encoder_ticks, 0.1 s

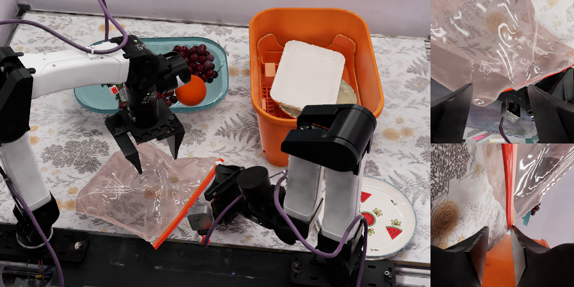R joints 69 95 4 70 15 -84, 187 -41 54, 57 74 -36, 22 29 93, 31. L joints -49 89 72 -72 -3 -85, 155 86 128, 5 2 -100, 59 -81 1, 70. Camera -694 -139 1145, 66 8 -74, 12 -99 0
2832,3128,2094,2841,2223,1096,31,1487,3057,2865,1228,2015,1080,70

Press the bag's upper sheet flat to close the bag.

2831,3129,2096,2855,2256,1098,30,1490,3063,2844,1237,2002,1071,70
